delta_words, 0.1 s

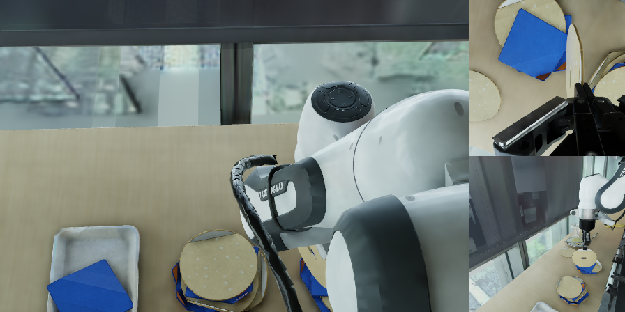R 121 1034 516, 0 100 0, -89 0 -46, 3. Camera 1211, 0 85 53, 100 0 0

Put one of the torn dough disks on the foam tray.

R left 10 away 1 close 1
